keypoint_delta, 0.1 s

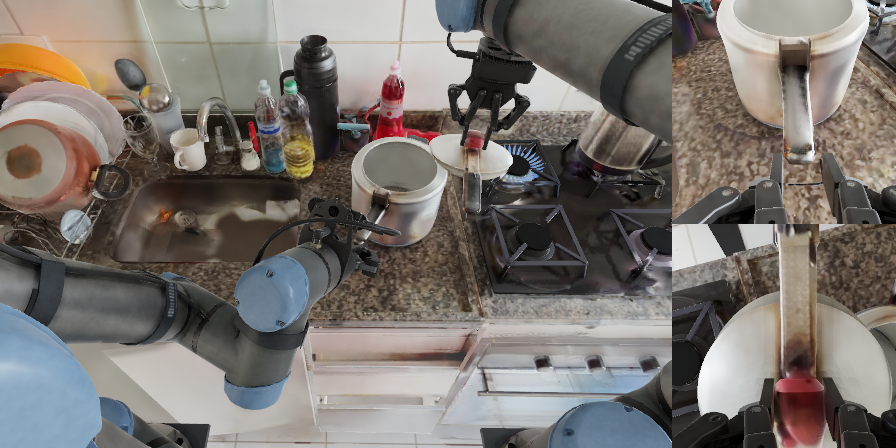R 244 492 602, -10 96 -24, -96 -4 26, 34. L 26 597 446, 34 63 70, 90 0 -44, 28. Camera 761, -1 77 64, 100 1 0

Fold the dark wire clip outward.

R488498507464497505529500490 L498506496505496501497496505
